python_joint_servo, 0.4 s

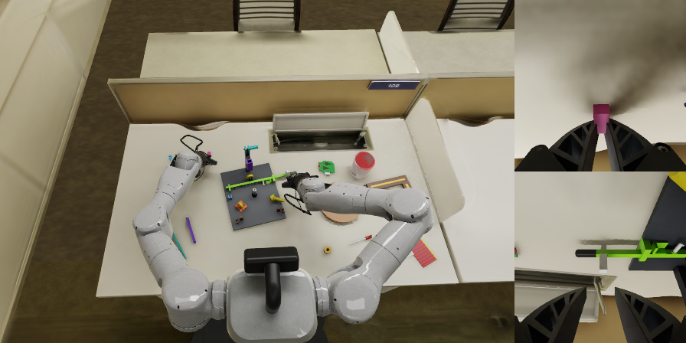R joints 17 -43 -45 -113 -58 -1 40, 517 -144 112, 68 15 -72, -22 98 -1, 29. L joints 23 -56 -5 -48 102 -30 3, 680 239 15, 62 -20 -75, 31 95 0, 13. Camera -106 45 1272, 48 -3 -87, -4 -100 1
right.servo_j([0.302, -0.750, -0.789, -1.966, -1.016, -0.025, 0.692])
right.gripper.move(0.029)
left.servo_j([0.405, -0.986, -0.095, -0.840, 1.786, -0.516, 0.058])
left.gripper.move(0.013)

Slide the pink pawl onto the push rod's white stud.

right.servo_j([0.345, -0.628, -0.873, -1.998, -1.234, -0.041, 0.460])
right.gripper.move(0.030)
left.servo_j([0.369, -0.936, -0.141, -0.925, 1.695, -0.654, 0.016])
left.gripper.move(0.000)
